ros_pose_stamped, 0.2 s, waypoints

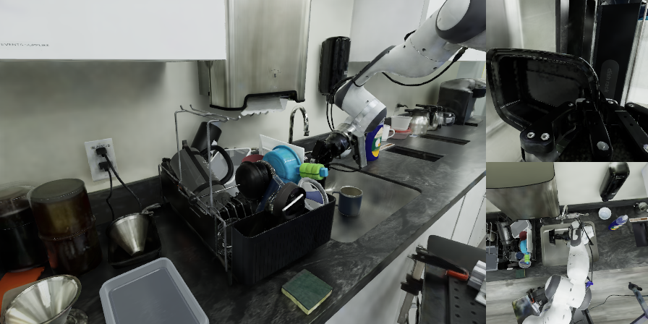R 546 -239 115, 27 86 -43, 12 42 90, 11. Camera 246 554 446, 55 -76 -35, -81 -59 -1
pose: {position: {x: 0.5460, y: -0.2392, z: 0.1151}, orientation: {x: 0.123, y: 0.837, z: 0.526, w: 0.085}}
gripper: {position: 0.0107}

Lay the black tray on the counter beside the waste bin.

pose: {position: {x: 0.5301, y: -0.2434, z: 0.1156}, orientation: {x: 0.125, y: 0.847, z: 0.511, w: 0.074}}
gripper: {position: 0.0000}
